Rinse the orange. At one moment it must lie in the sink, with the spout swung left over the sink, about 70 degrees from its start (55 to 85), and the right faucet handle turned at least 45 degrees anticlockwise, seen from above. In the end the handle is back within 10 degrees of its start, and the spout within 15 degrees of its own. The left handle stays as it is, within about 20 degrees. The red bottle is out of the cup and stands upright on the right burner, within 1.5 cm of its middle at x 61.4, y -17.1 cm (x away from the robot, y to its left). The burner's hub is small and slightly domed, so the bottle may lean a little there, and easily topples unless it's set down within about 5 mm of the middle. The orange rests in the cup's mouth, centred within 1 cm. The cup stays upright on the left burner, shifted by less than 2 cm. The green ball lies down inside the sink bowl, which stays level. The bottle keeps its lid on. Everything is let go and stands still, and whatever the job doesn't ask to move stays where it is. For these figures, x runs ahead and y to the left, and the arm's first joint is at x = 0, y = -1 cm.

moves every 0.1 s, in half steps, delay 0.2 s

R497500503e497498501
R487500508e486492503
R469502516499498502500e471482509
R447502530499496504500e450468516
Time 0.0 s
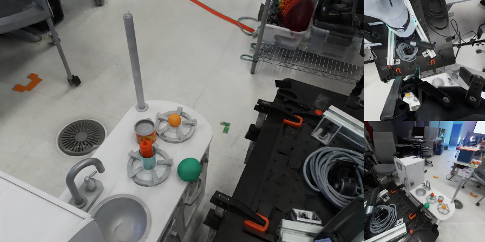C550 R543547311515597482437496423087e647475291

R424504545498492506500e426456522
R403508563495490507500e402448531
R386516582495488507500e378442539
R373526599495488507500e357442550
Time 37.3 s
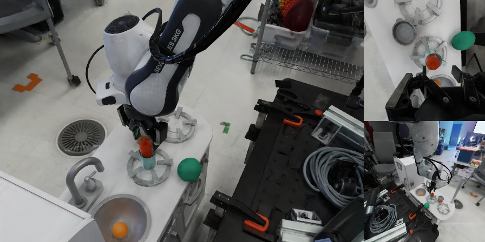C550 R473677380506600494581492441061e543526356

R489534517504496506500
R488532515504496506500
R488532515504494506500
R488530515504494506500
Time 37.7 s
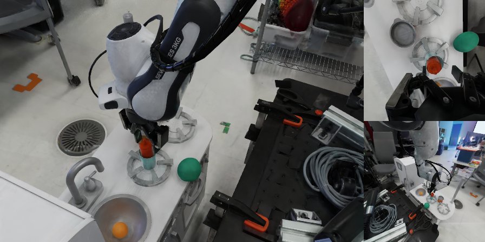C550 R473680380506600494580492441061e543529357

R489524513504494506500
R489518513504494506500
R489514513504494506500
R489512513504494506500
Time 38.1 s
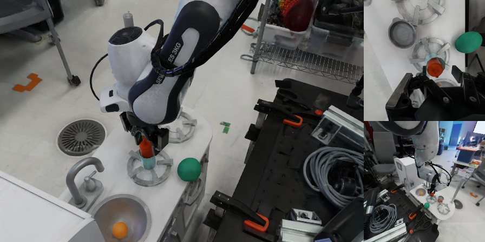C550 R473683380505600494581492441061e542531357

R489512513504494506500
R492512510503496503500
R494508506
R495504502
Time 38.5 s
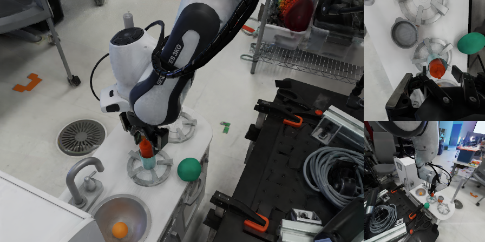C550 R472684382503600495582495443061e542532357

R496500499
hold
hold
hold
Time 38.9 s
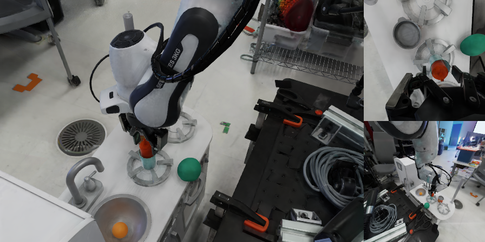C550 R471684382503600497582495444061e542533356

hold
hold
hold
hold
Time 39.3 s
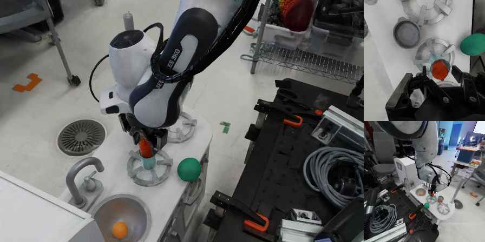C550 R471685382503600496582495443061e542533356

hold
R501498498500500500460
R501498498500500500460
R501498498500500500460
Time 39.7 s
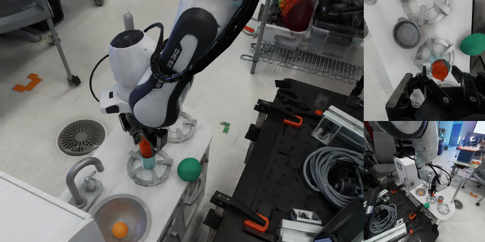C550 R471685382503600496582495443058e542533356

R501498498500500500460
R501498498500500500462
R501498498500500500466
R501498498500500500466
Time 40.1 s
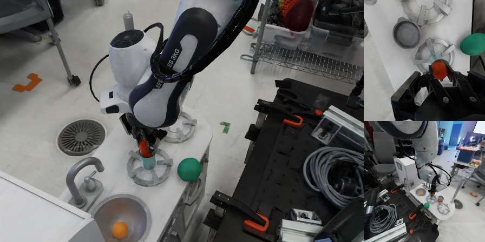C550 R471684382503600496582495443035e542533356

R503498499500500500466
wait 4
R502490501
R502482501
R502472501
R502466501
R503462499
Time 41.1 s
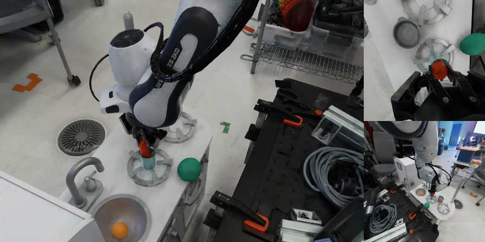C550 R471683382503600496582496443035e542531356

R503460499
R505456498
R506452496
R508446496
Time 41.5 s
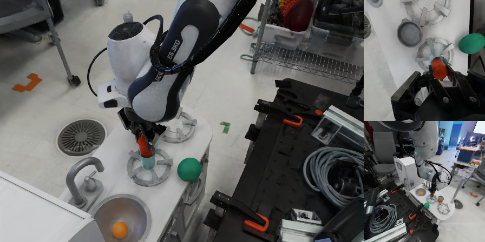C550 R470678382502600497582497443035e542527356

R508444494
R508442494
R511440493
R513428498495500496490
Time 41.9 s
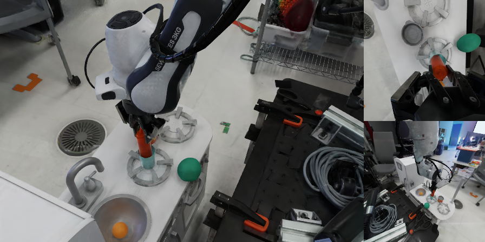C550 R470672383501600498582498443035e543522355

R516416504495500496490
R529434532495500496490
R542456555496500494490
R550480573495500496490
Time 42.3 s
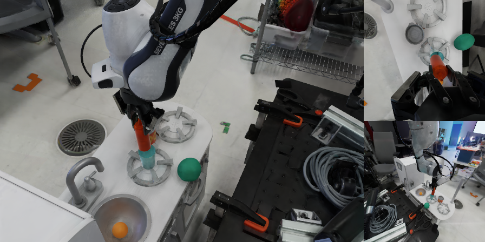C550 R470662384501600498582498443035e546516355

R552502580495500496490
R549512581495500496490
R543518581
R525518560
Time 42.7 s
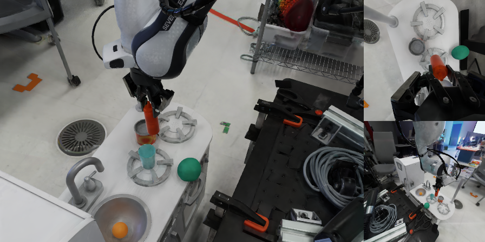C550 R478660396502600498582497443035e550513359

R519532560
R518546564
R521556571
R514552560
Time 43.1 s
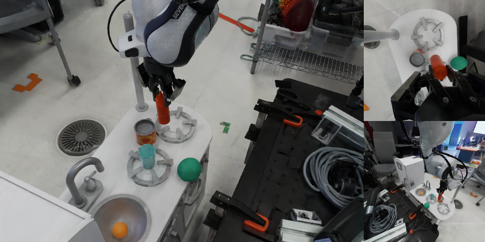C550 R483662405503600498582497443035e553515363

R512556555
R508554548
R506552543
R505548538
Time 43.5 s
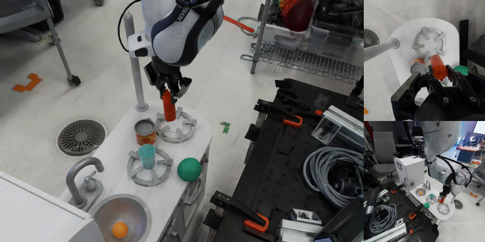C550 R487668412503600498582497443035e554521366

R502544535
R501534528
R499530525
R501528522
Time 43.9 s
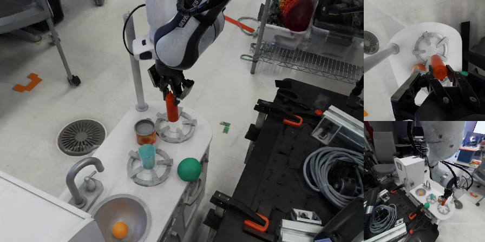C550 R489673416503600498582497443035e555525368

R501526522
R503528522
R505528523
R503528520
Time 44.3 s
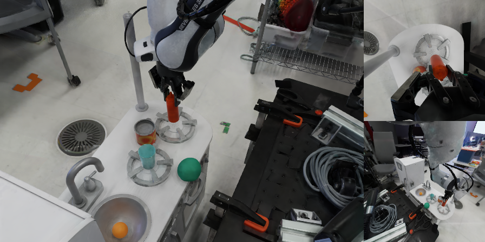C550 R489675417503600498582497443035e555528369

R502522518
R501518515
R500514513
R500512513
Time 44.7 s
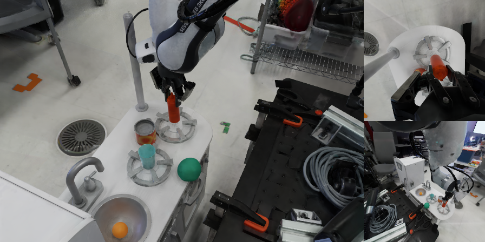C550 R489677418503600498582497443035e555530370

R500512511
R499512510
R497508508
R495506502
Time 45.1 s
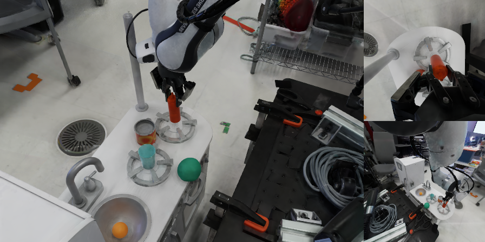C550 R490678420504600497582495443035e555531370

R496502499
hold
hold
R501496498
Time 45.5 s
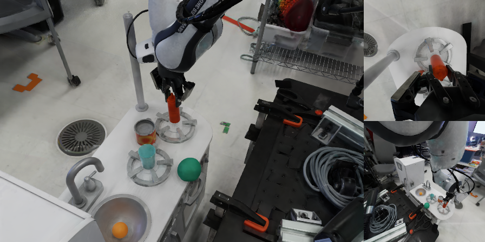C550 R489679420503600496582495443035e555533371

R502496501
R504496501
R504496501
R503496499
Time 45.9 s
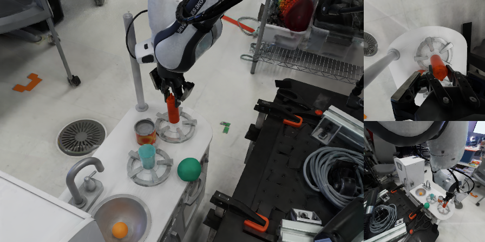C550 R489679420503600496582495443035e555533371

R503496499
R501496498
R501496498
R503504497504502501490
R505512498
R505520498
R503524499
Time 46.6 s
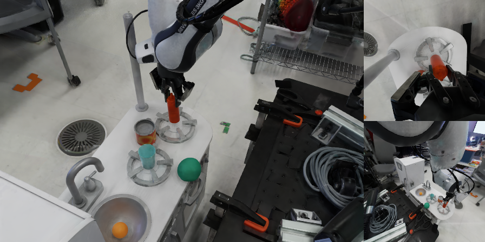C550 R489679420503600496583495444035e555533371

R502526501
R499528504505502504490
R498530506505502504490
R495528509507502505490
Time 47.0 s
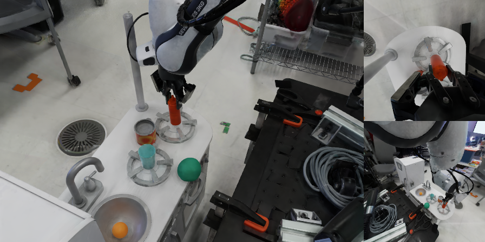C550 R490681419504600496583494444035e555534371

R494524511507502505490
R493522513507502505490
R493518513506504502490
R493518513506504502490
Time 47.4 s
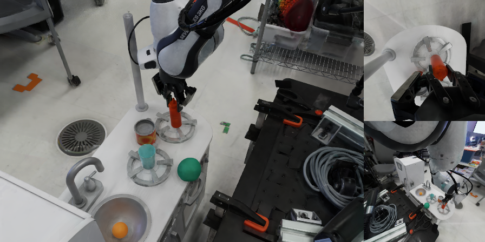C550 R491683418504600496583495444035e555535371

R493516513506504502490
R493516513506502502490
R493516513506502502490
R494514511506502502490
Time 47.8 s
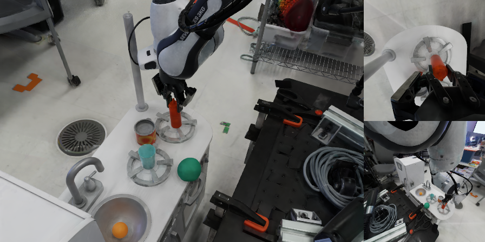C550 R490683418504600496583495444035e555536371

R494514511506502502490
R494510506
R495506502
R496500501
